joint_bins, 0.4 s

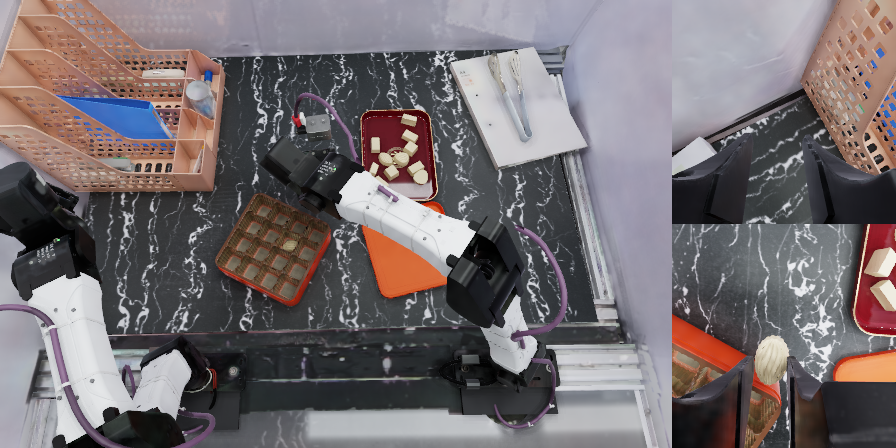R joints 53 124 109 -51 28 40, 345 52 116, 60 0 -80, 9 -99 6, 24. L joints 28 60 54 -22 -28 -22, 259 518 245, 47 78 -42, 88 -46 13, 40. Camera -10 23 894, 34 0 -94, -1 -100 -1

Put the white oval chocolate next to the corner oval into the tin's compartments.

157 139 148 113 111 125 37 128 128 128 128 128 128 111
